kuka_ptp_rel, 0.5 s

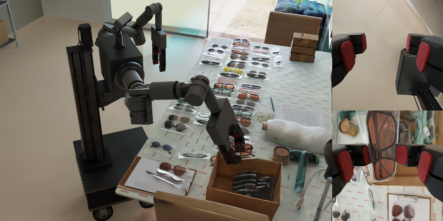R joints 102 29 74 50 -51 84 2, 400 -827 219, 44 -7 -90, -65 -72 -26, 14. L joints -149 -62 126 -111 -73 133 -66, 460 434 44, 0 0 -100, 2 -100 0, 106. Torso joints 395. Base. Head -40 40. Camera -343 -1895 1324, 29 77 -56, 94 -35 0

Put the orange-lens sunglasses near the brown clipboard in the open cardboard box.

R: PTP_REL {A1 8.61, A2 1.61, A3 -18.78, A4 10.70, A5 5.39, A6 -11.47, A7 -4.15}
R: GRIP(13.5)
SET_base({forward 0.1, left -0.1, turn_left 0.05})
